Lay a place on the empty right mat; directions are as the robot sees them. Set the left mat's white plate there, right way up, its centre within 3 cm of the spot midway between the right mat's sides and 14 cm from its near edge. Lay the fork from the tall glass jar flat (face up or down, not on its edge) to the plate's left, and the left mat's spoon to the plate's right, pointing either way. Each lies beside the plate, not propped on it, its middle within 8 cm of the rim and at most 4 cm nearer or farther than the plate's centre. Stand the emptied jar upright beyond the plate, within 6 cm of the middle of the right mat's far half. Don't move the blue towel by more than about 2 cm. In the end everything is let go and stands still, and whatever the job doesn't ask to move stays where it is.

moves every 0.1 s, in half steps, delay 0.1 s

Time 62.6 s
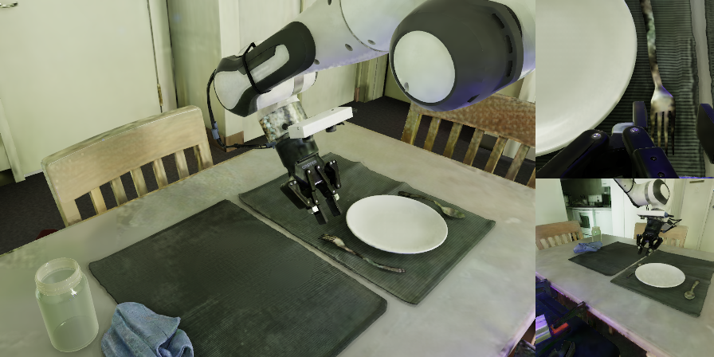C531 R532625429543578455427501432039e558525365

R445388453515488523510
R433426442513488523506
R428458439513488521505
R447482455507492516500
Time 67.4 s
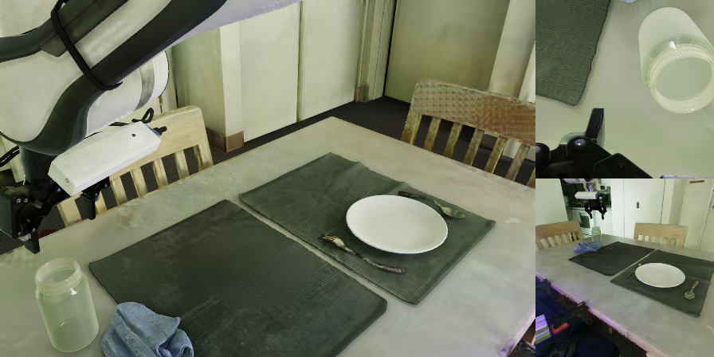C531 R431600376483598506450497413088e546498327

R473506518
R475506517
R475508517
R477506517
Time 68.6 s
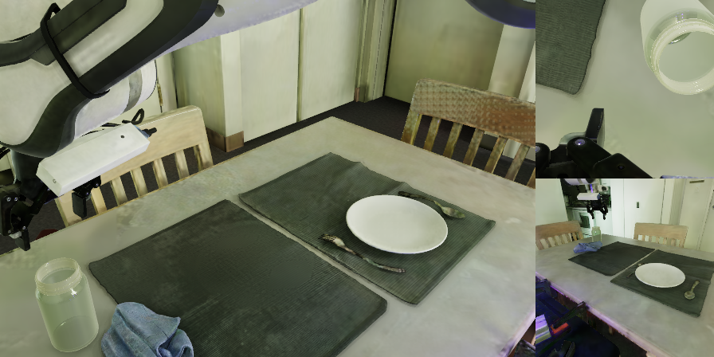C531 R427601379482598508449497414088e544502329

R506500496
R506500498
R506498498
R506498498
R506498498
R506498498
R506498498
R506498498
R504498498
R504498500
hold
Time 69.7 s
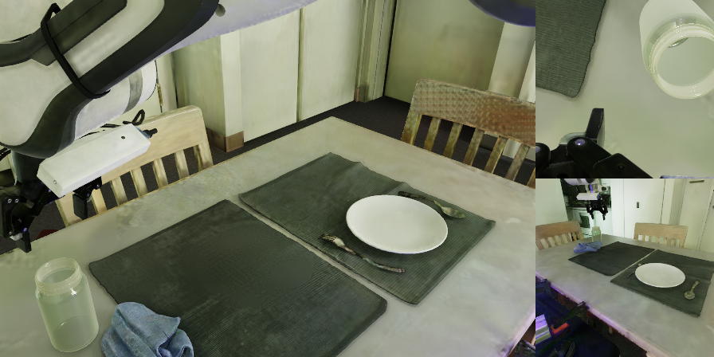C531 R427601379483598507449497414088e544501329

hold
hold
hold
hold
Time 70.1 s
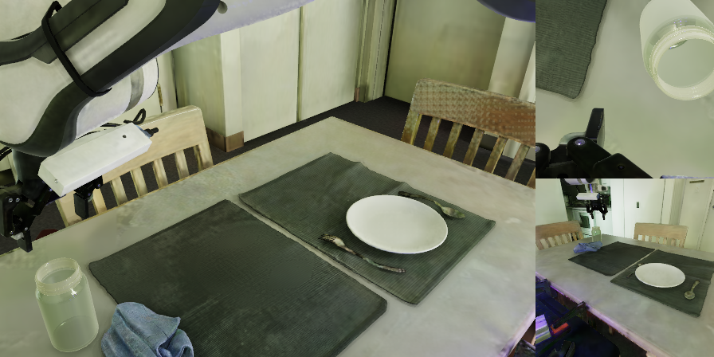C531 R428601378483598507449497414088e544501329

hold
R503510484500500498500
R508520468498498496500
R509538458496498494500
R507552452496500494500
R500558464
R491564479
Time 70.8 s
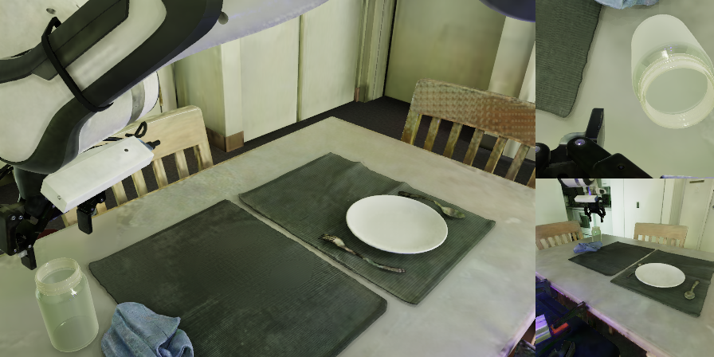C531 R430606374486599505450497413088e544501328

R484556493
R478550503
R476538505
R476530505
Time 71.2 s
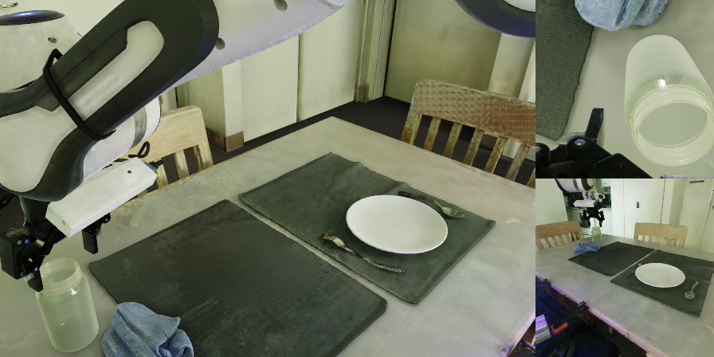C531 R431612372488599504450498413088e543503328

R474520504502502504484
R474514504502502504484
R474512504502502504487
R474512504
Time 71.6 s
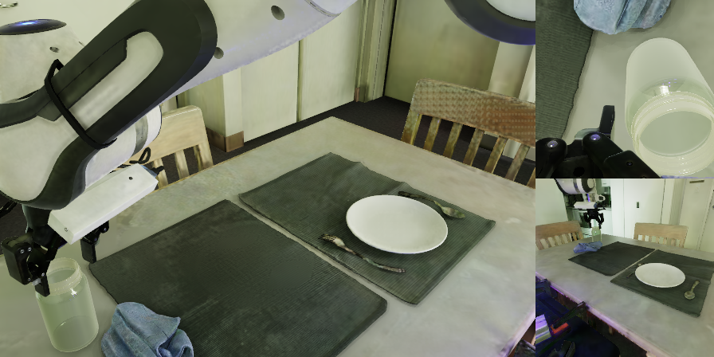C531 R431614372488599504450498413075e542504328

R474512504
R476510503
R480508501
R486506499
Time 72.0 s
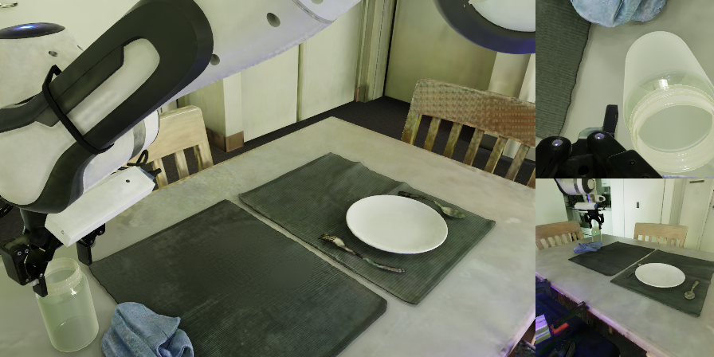C531 R430615372487599505450498414072e541505328

R492502500
hold
R502496502
R504496502500500500460
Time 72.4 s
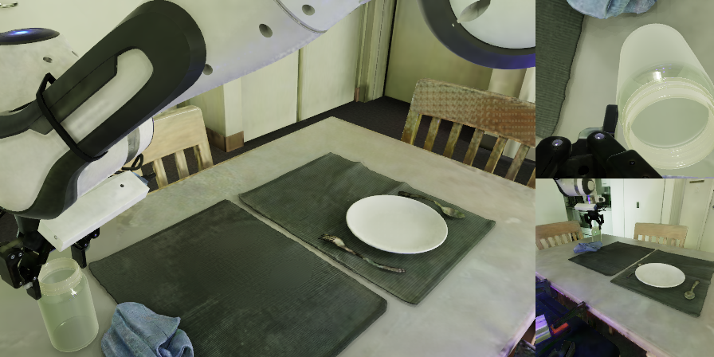C531 R428616372486599505450497414072e540507328

R506498500500500500460
R506498500500500500460
R506498500500500500460
R506498500500500500460
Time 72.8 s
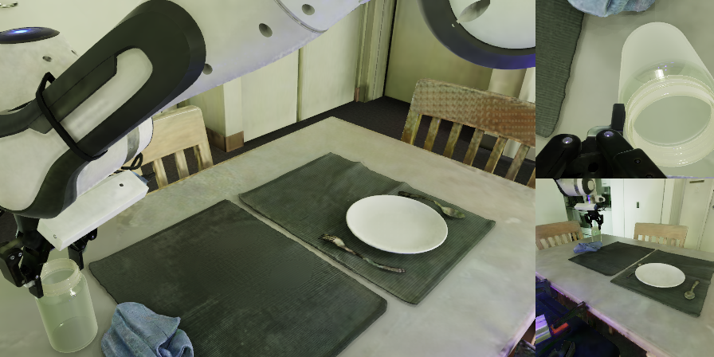C531 R427616372486599505450497414063e540507328

R506498500500500500460
R506498500
R506498500
R506498500
R506498500
R506474500
R506448498
R506404498
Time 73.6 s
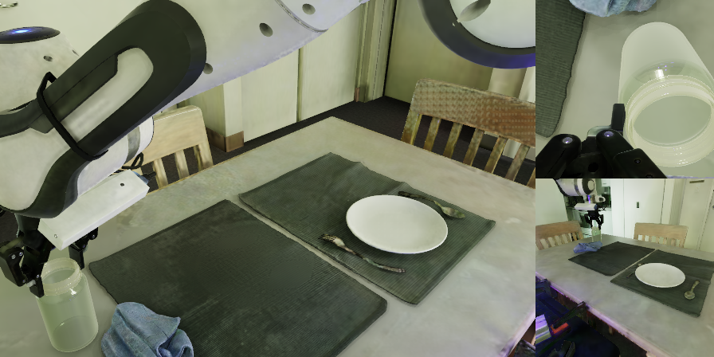C531 R428615372486599505449497414063e540506328

R506368494
R510364493
R513372491
R512416493
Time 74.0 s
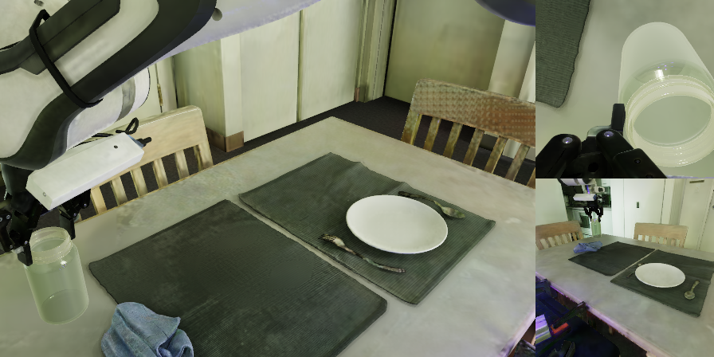C531 R427600373484599506449497414063e544501327

R510454495498500494490
R506484496498500494490
R504496496500500494490
R502496496
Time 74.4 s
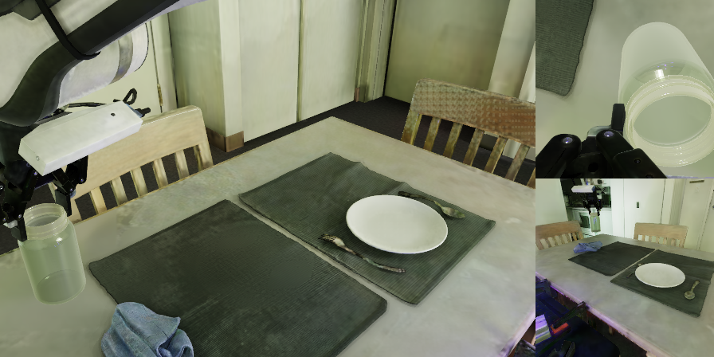C531 R428592373484599505449497414063e546497326

R502496496
R500496496
R496494498
R494492498
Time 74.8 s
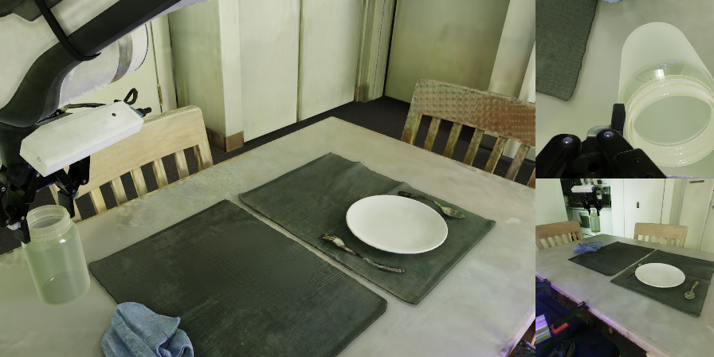C531 R429593372486599505449498414063e546497326

R494494500
R496498502
R498502504
R498504504
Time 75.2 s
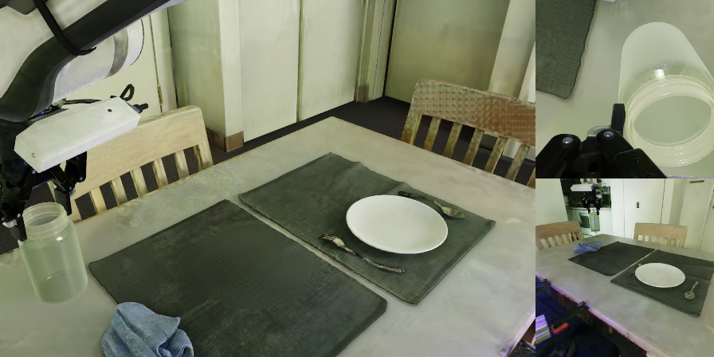C531 R428591372486599506449498414063e546497326

R498504502
R498504500
R498504500
hold
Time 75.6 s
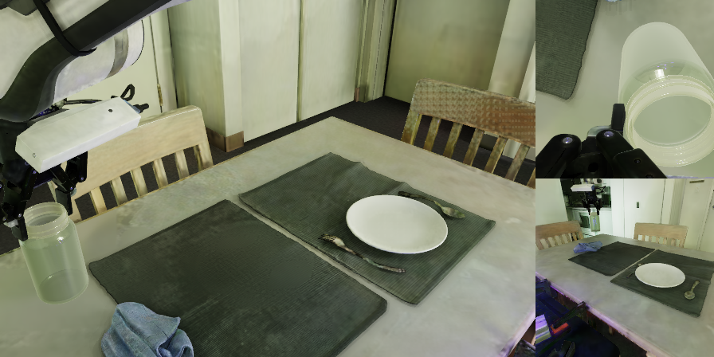C531 R429592372487599506449498414063e546497326

hold
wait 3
R517498517500502500490
R534498534500504500490
R555498553498506500490
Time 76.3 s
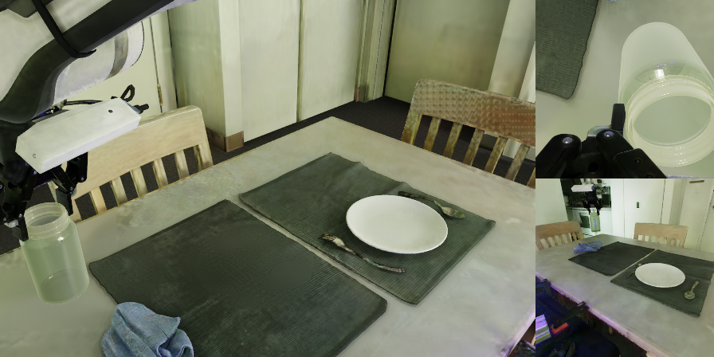C531 R428592372487599506449498414063e546497326

R570496562498506502490
R584494563496506502490
R570492540
R570488534496500504490
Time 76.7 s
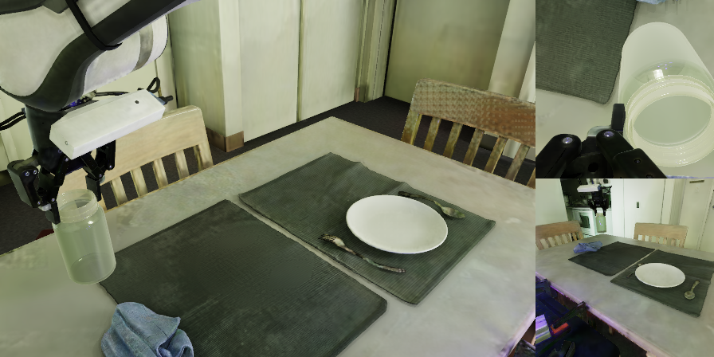C531 R435593383489599508444500417063e548497328

R572488534496500506490
R578488541498502506490
R566490530496500506490
R570490532496500508490
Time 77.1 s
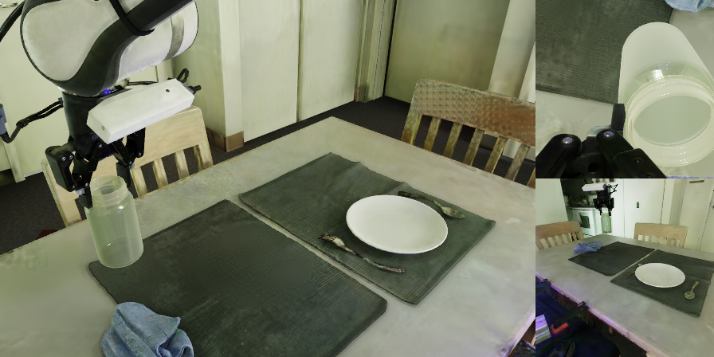C531 R444592392490599508441501419063e552493331

R572492534496500508490
R580492543496502508490
R564492530496500508490
R566492532496500508490
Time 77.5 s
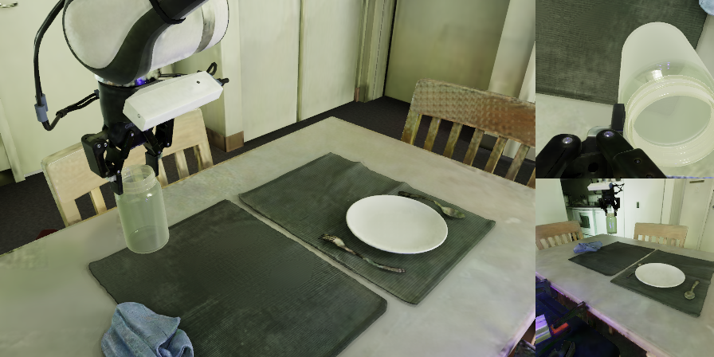C531 R453592400490599508439501421063e555491332

R568492532498502508490
R576492541498502508490
R562492528498500508490
R564494530496500508490
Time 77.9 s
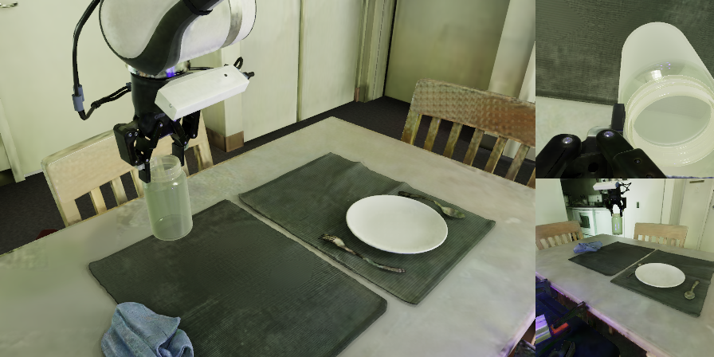C531 R461592409491599509436501423063e559489334

R566494534498502508490
R574496543498504508490
R560494530498502508490
R562496532498500508490
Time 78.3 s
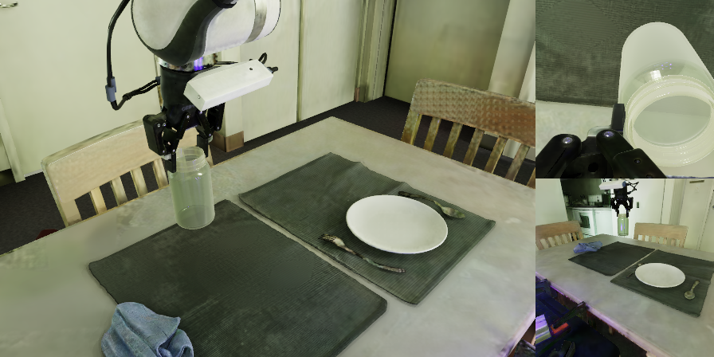C531 R470592417491599509433501426063e561488336

R564496534498500508490
R572496540498502508490
R558496530498500508490
R560496532498500508490
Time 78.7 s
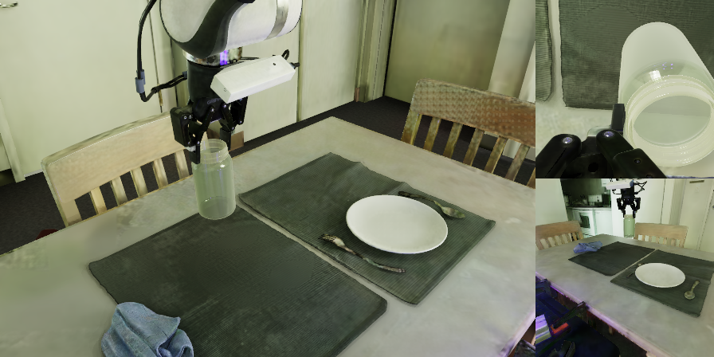C531 R479593425492599509431501428063e564487339

R562498534500500508490
R568500542500502508490
R554498529500500508490
R558500534497500510490
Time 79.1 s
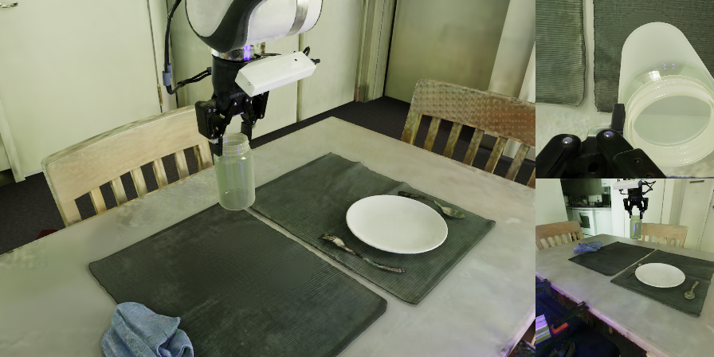C531 R487593432492599509429501430063e566487341

R558502536499500510490
R565504546500502508490
R552504533500500508490
R554508537500500508490
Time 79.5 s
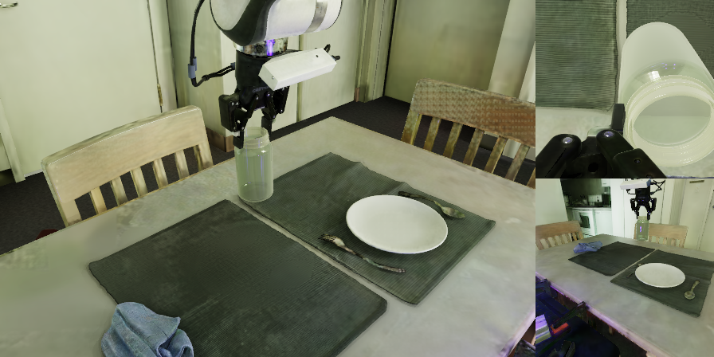C531 R496593440492599509427500432063e568487344

R554512541500500508490
R561516550500502508490
R548516541500502508490
R547516547502502508490
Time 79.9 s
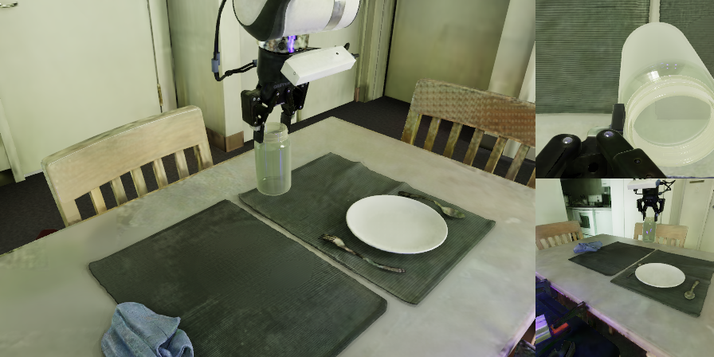C531 R505594447492599509425500434063e570487346

R547516553502502508490
R552518561502502508490
R539514552502500508490
R543514557502500506490
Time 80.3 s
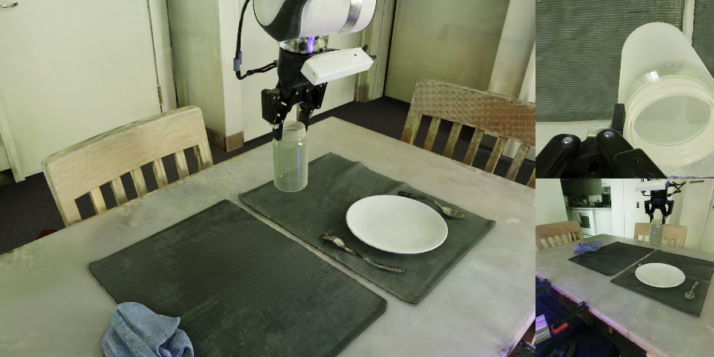C531 R514596454492599509423499437063e572489349

R544516561502502506490
R552516567502502506490
R539514552500502508490
R543520555500502508490
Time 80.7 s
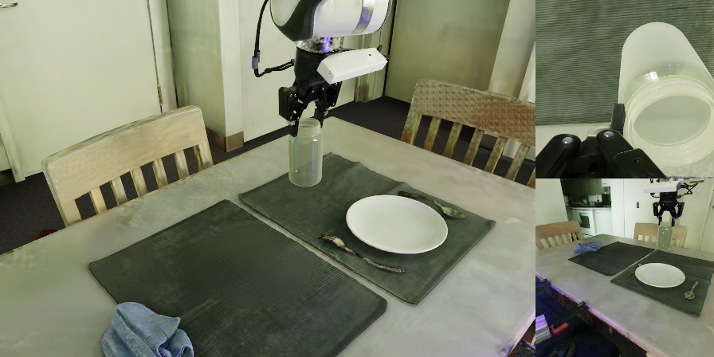C531 R522598462492599510421500439063e573491353

R545524557500502506490
R550526561500504506490
R539522548500502506490
R526536536500500506490
